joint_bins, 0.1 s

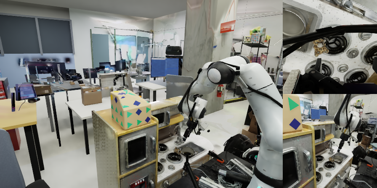R joints 20 31 -28 -127 64 152 -85, 551 -77 199, 19 19 -96, -41 91 9, 88. Camera -202 808 853, 81 -52 -26, -54 -84 0

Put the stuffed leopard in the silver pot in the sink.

128 132 130 131 129 132 128 253
